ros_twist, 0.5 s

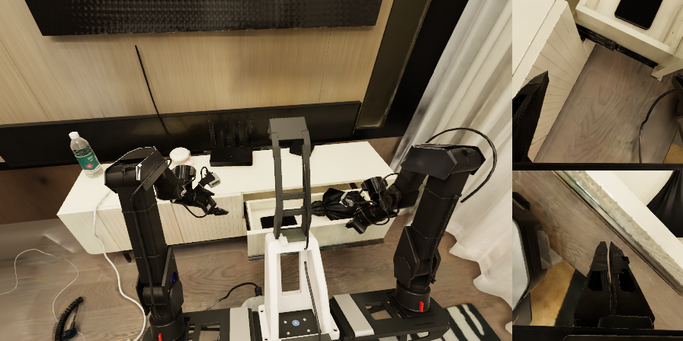R 224 -266 323, 34 32 -88, 70 -72 0, 0. L 338 200 371, 37 -62 -69, -87 -50 -1, 100. Camera -294 131 1066, 75 -8 -65, -11 -99 0

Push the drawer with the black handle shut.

right_twist: {linear: {x: 0.016, y: 0.036, z: -0.098}, angular: {x: -0.07, y: 0.06, z: -0.30}}
right_gripper: {position: 0.000}
left_twist: {linear: {x: 0.000, y: 0.000, z: 0.000}, angular: {x: 0.00, y: 0.00, z: 0.00}}
left_gripper: {position: 0.101}
